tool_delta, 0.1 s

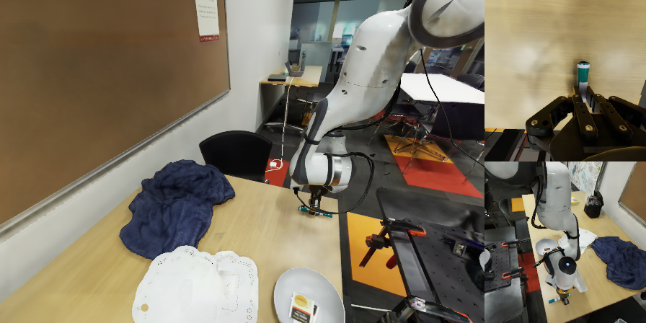R 278 615 549, 0 100 0, 31 0 95, 17. Camera 633, -1 56 83, 100 2 0

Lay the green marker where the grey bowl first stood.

R497499499500500500483
